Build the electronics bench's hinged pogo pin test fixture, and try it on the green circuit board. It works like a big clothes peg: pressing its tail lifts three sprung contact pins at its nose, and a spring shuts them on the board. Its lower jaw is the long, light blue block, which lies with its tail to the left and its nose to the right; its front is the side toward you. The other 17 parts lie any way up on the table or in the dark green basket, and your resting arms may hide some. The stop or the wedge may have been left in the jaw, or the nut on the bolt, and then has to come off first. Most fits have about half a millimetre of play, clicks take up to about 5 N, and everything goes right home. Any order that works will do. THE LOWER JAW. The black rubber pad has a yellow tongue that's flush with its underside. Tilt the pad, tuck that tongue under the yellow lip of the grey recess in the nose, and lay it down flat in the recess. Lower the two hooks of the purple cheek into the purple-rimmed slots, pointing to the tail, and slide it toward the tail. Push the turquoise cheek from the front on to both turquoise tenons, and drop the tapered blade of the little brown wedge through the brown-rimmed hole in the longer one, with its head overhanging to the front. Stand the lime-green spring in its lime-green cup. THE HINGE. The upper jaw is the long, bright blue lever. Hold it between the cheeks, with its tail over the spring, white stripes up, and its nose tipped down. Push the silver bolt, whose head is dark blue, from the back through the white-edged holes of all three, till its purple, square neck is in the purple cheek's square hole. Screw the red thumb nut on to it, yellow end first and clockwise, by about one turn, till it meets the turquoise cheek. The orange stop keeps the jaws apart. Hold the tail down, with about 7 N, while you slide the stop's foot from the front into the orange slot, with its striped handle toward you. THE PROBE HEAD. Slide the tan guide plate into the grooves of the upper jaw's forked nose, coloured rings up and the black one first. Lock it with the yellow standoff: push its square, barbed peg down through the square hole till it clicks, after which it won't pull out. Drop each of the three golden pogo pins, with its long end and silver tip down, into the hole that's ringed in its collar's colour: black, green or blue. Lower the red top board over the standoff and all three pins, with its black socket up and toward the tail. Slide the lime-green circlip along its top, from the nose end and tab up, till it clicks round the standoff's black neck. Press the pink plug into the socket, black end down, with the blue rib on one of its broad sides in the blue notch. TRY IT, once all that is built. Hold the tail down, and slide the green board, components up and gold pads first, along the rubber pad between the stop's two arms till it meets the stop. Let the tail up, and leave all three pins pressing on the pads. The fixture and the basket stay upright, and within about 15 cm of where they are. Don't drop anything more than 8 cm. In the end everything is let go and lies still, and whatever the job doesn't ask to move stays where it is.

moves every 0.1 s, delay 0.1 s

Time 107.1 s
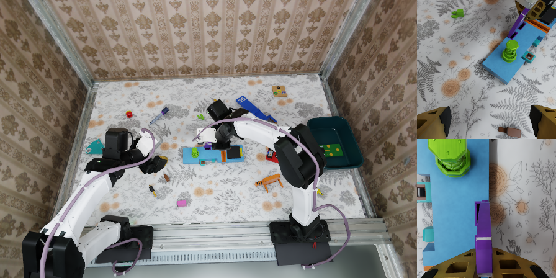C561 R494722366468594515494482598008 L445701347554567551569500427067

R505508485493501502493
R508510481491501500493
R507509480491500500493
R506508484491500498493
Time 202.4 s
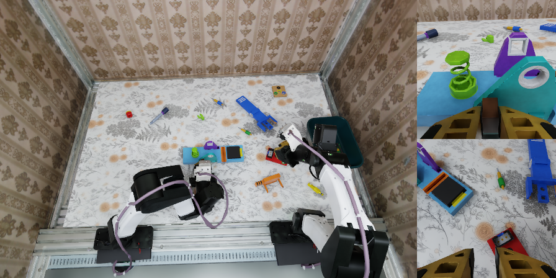C561 R551701350450567554574501567019 L482727350495518598600500505013

L499508498498502503500
L499509498498502503500
L499508498498502503500
L499508498498502503500
L499508498498502502500
L499508498498502502500
L499508498498502502500
L499502500500500500490
L499496503501498498490
L499496503501498497514
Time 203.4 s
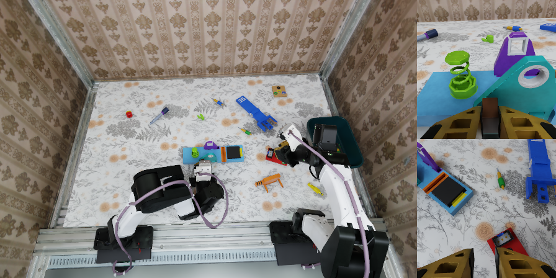C561 R551701350450567554574501567019 L482727350495518598600500505012

L499496504501498497512
L500496503501498497510
L500496503501498497500
L498497496501498499500
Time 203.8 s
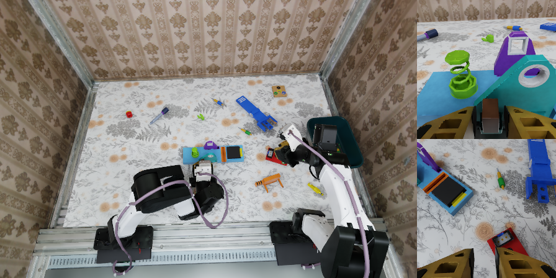C561 R551701350450567554574501567019 L482728350495519598600501505024

L496498491500498501500
L495499487500497501500
L494497489501497500500
L495492491502497497500
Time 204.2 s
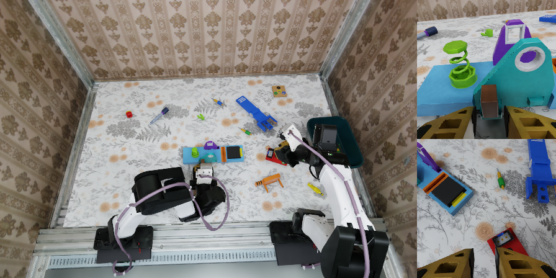C561 R551701350450567554574501567019 L482730347495521598600506504024

L496488493502497495500
L498486493502497494500
L500484492502498493500
L501483492503498493500
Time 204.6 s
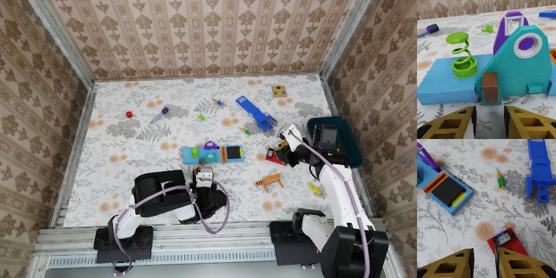C561 R551701350450567554574501567019 L482731344495521598600507503024

L501483494503498492500
L500483497503497493500
L499482499503497493500
L499482500504497493500
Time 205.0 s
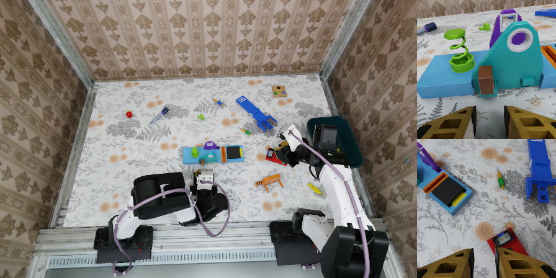C561 R551701350450567554574501567019 L482731343496522598600506502024

L499482501504497493500
L499482501504497493500
L499483501504497493500
L500484501503497493500
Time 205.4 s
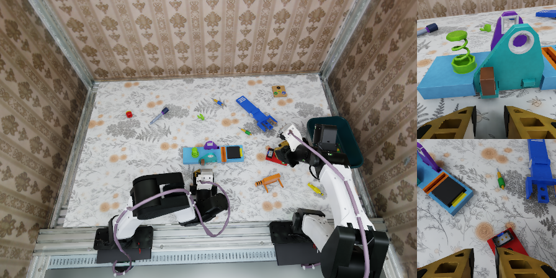C561 R551701350450567554574501567019 L482729343496520598600505503024

L500489501502498494500
L500494500501499496500
hold
hold
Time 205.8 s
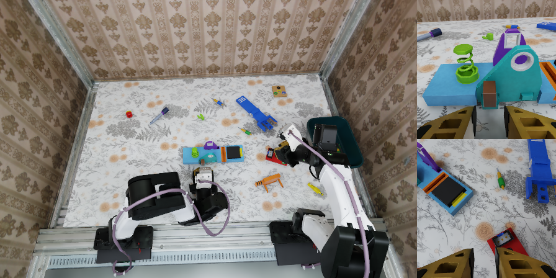C561 R551701350450567554574501567019 L482726343495519598600501505024

hold
hold
R505506513496503494540
R510512526492507489540
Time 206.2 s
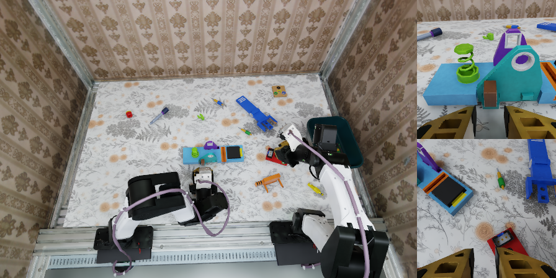C561 R551701351451568555575501567038 L482726343495519598600500506024

R509515539489507488529
R506512548489506488509
R505507540492505491500
R503506540492505492500
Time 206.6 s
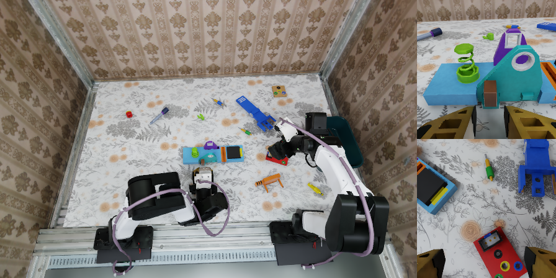C561 R552707362460579546577501564067 L482726343495519598600500505024

R502509540491505492500
R500511537490504493500
R500515535488504493500
R501518534487504492500
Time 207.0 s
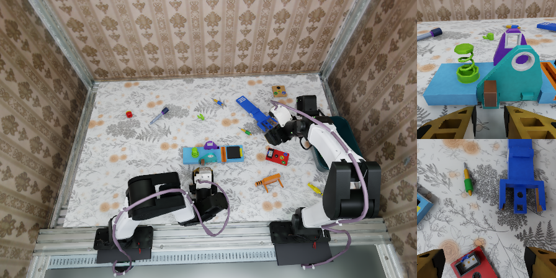C561 R552709375466584543578500562067 L482726343495519598600500505024

R500518531487504493500
R498520530488503493500
R496521529489503494500
R494521531490502494500
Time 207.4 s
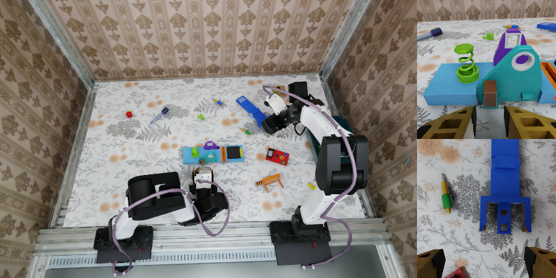C561 R551712388472588538579499561067 L482726343495519598600500505024

R495518519491502496500
R496518514491502496500
R497518510491503496500
R496520513491502495500
